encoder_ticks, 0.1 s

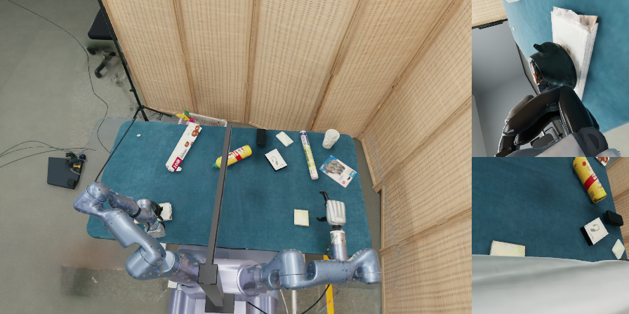R joints 6 -70 1 -83 -85 90 13, 345 -398 194, 42 64 -65, 84 -1 54, 104, tips -30 70 130, -37 163 128, -35 80 77, -48 80 63, -63 76 56. L joints -51 -55 -5 -118 -68 32 -89, 238 373 85, 66 63 -41, -50 -3 -86, 43, tips 14 95 112, 33 132 133, 34 76 83, 44 79 65, 61 78 58. Camera -150 -47 1398, 51 3 -86, 10 -100 2
2116,1249,2063,1103,1085,3073,2194,104,-30,70,130,-37,163,128,-35,80,77,-48,80,63,-63,76,56,1464,1424,1990,710,1276,2417,1032,43,14,95,112,33,132,133,34,76,83,44,79,65,61,78,58

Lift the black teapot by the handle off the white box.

2116,1249,2063,1103,1085,3073,2194,104,-30,70,130,-37,163,128,-35,80,77,-48,80,63,-63,76,56,1460,1417,1994,727,1259,2410,1051,39,14,95,112,33,132,133,34,76,83,44,79,65,61,78,58
